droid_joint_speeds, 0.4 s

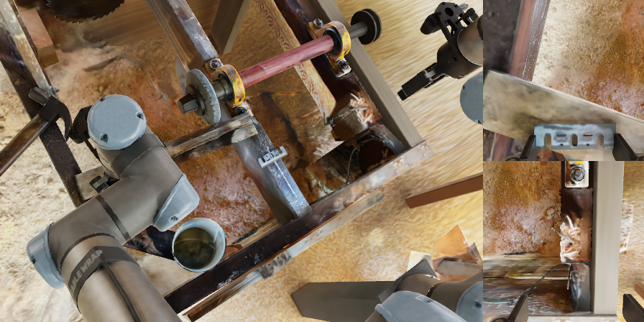R joints -95 -88 -115 -67 90 -6, 436 -418 166, -1 1 -100, 1 -100 -1, 87. L joints -82 -114 -110 -47 88 -7, 570 191 12, -1 -3 -100, 26 -96 3, 72. Camera 371 275 857, 13 -35 -93, -49 -84 25

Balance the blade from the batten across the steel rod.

[0.00, 0.00, 0.00, 0.00, 0.00, 0.00, 0.00, 0.00, 0.02, 0.01, -0.02, 0.00, 0.00, 0.26]
